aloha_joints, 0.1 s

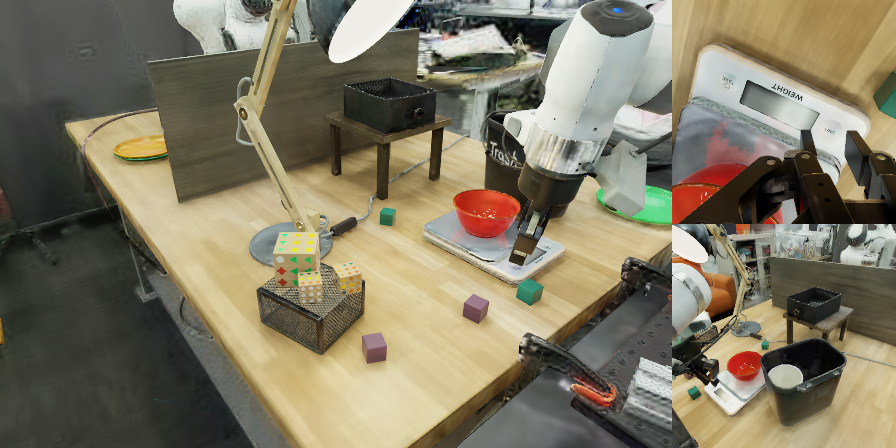R joints 9 13 -20 -155 -126 182 91, 320 -10 51, 18 -9 -98, -38 91 -16, 28. Camera 27 563 433, 70 -52 -49, -61 -79 -2
[0.155, 0.231, -0.352, -2.698, -2.205, 3.178, 1.596, 0.31]

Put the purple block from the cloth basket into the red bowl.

[0.223, 0.128, -0.260, -2.810, -2.029, 3.027, 1.662, 0.37]
